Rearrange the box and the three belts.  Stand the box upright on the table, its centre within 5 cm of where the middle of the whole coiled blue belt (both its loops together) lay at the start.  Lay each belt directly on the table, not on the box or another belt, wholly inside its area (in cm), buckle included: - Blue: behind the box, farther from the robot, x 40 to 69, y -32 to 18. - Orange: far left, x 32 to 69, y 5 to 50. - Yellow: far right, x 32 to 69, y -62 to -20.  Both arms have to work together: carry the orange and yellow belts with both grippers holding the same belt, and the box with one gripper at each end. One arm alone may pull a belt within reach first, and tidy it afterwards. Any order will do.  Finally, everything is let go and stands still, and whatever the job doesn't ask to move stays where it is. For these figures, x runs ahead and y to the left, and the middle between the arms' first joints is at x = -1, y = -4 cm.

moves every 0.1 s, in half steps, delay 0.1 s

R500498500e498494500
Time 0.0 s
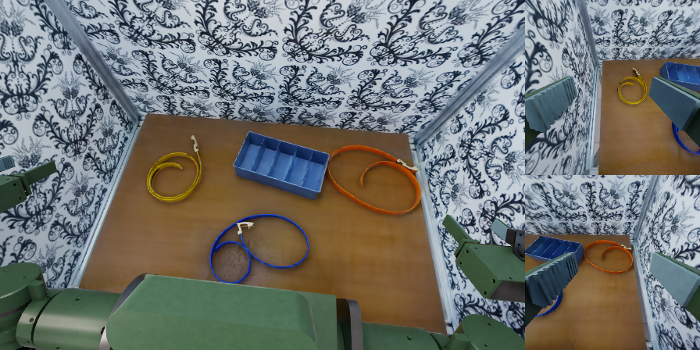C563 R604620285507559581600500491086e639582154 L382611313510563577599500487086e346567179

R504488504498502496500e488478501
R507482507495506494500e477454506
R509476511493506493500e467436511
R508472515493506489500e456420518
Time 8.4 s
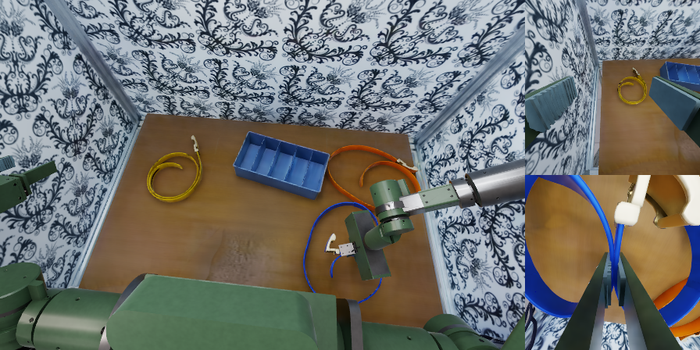C563 R568692279502600499485501599006e628565296 L382611313510563577599500487086e346567179

R555570466496490500495e480512522
R543550468496492500495e483508516
R526528479496494500495e491506511
R509510491e496502502
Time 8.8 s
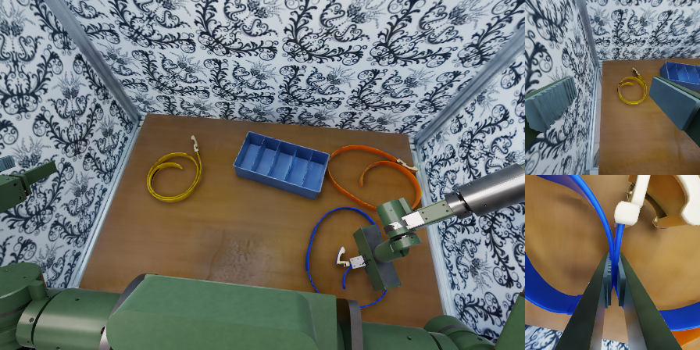C563 R577703273502600496480505598006e625567300 L382611313510563577599500487086e346567179

hold
hold
hold
hold
R500500500500500500525
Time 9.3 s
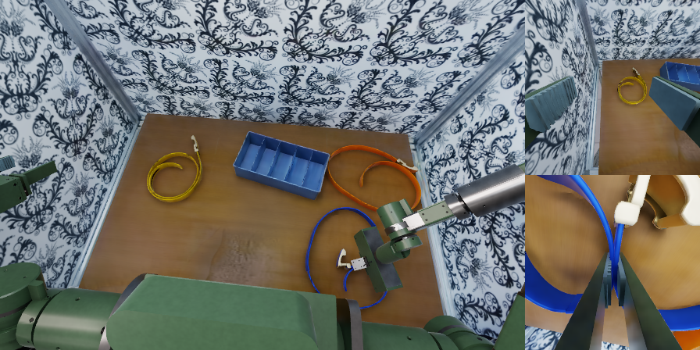C563 R577703273501600496480505598006e624567300 L382611313510563577599500487086e346567179

R500500500500500500525
R500500500500500500514
hold
hold
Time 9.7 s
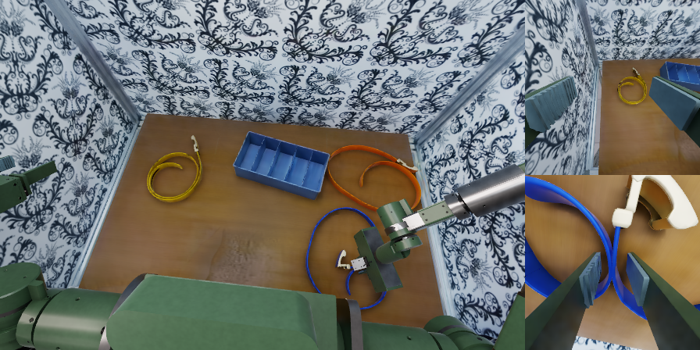C563 R577703273501600496479505598030e625566299 L382611313510563577599500487086e346567179

hold
R500452502500500500520
R498404504500500500520
R497388510502502500506
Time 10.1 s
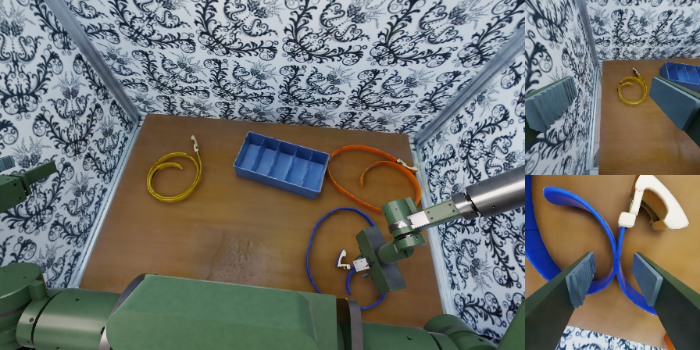C563 R577694272501600494478506597050e628559291 L382611313510563577599500487086e346567179

R499388510
R499434506
R496482502
hold
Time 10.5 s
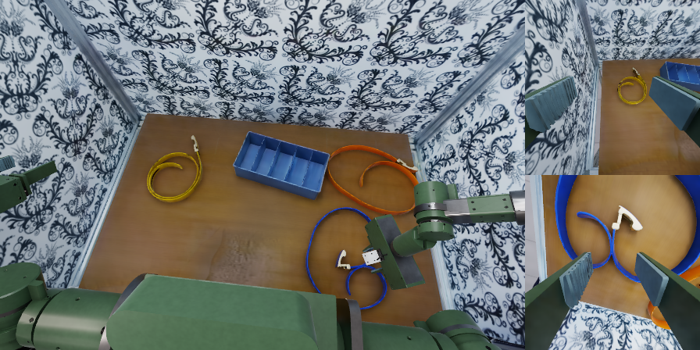C563 R576680274501600496479504598050e635549273 L382611313510563577599500487086e346567179

hold
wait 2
L498500500e502496502
L494500505496498502500e507484507
L491500507492496505500e514466517
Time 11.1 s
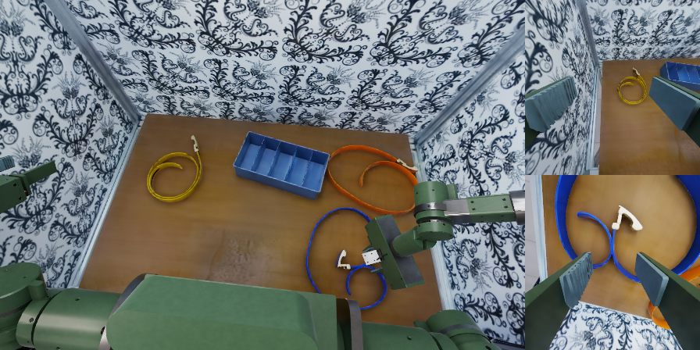C563 R576680274501600496479504598050e635549274 L382611313510564577599500488086e347565180

L487498511489496507500e522450524
L486498518485494508500e532436535
L484500522483494510500e539424546
L484502526479494512500e546418558
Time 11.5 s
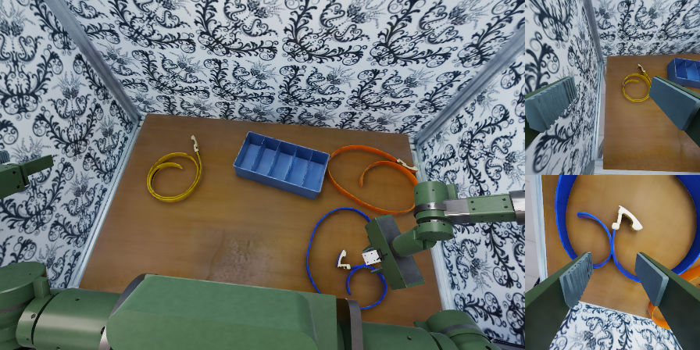C563 R576680274501600496479504598050e635549274 L379610317503571570599505491086e353553187

L487504531477494514500e552412573
L492506539476496517500e559408589
L496510545472498517500e565410606
L505518550470500517500e568416622
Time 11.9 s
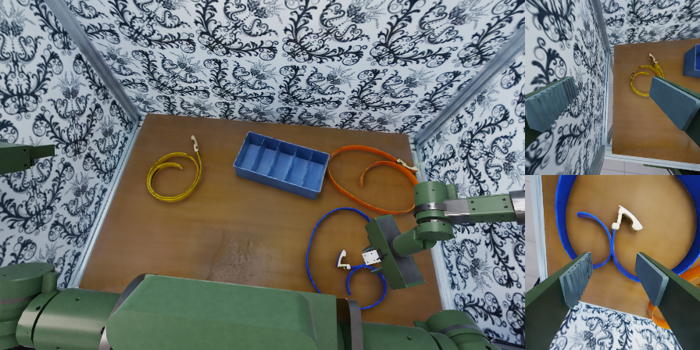C563 R576680274501600496479504598050e635549274 L377610325492582557599515492086e365535205

L515528555470502519500e574424635
L526538558468504519500e579438647
L538548561466506517500e582452659
L548562562465510516500e583470667
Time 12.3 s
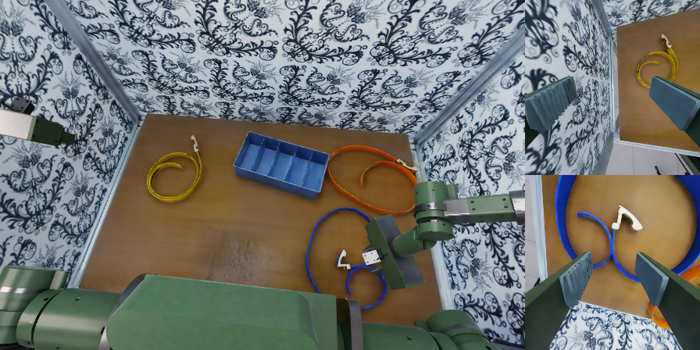C563 R576680274501600496479504598050e635549274 L382617337482591537596525485086e381523234

L558576561465512516500e585488670
L568590556463514514500e585506672
L577604545463516512500e583526669
L582614534463516508500e582542659
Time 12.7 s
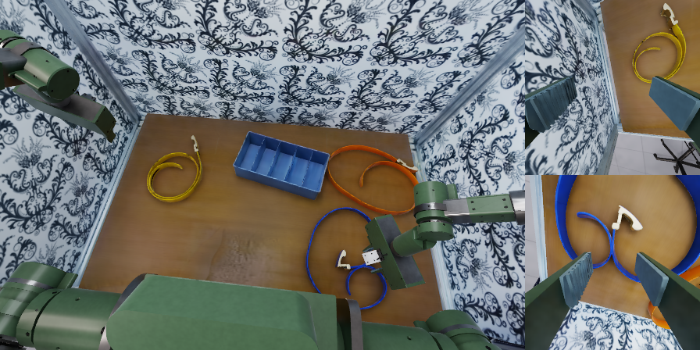C563 R576680274501600496479504598050e635549274 L396635349475596516590529469086e398523268

L587622522462518506500e579558649
L589626509464518504500e574568635
L590626495466516501500e568578622
L589624483468516499500e565582606
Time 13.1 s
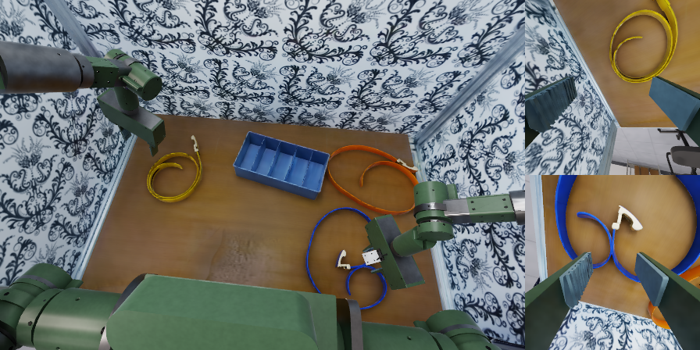C563 R576680274501600496479504598050e635549274 L415660352473596494585521451086e413535297

L584616474470516497500e559584593
L577606468472514497500e552582577
L569594463474510497500e545576564
L559580462478508496500e537566549
